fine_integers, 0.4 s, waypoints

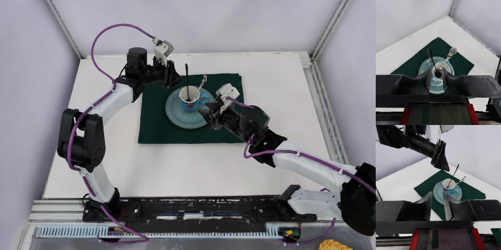R 285 -25 254, 70 71 -7, 71 -70 0, 31. L 458 70 205, 55 -75 -36, -73 -64 22, 29. Camera -168 6 957, 48 3 -87, 0 -100 -3
28550,-2502,25388,-18263,-7699,-16975,3111,45812,6992,20498,20407,-7438,12352,2929

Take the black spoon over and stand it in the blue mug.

28560,-2506,25401,-18258,-7728,-16995,3154,37898,13932,28826,19906,-7656,13016,2972
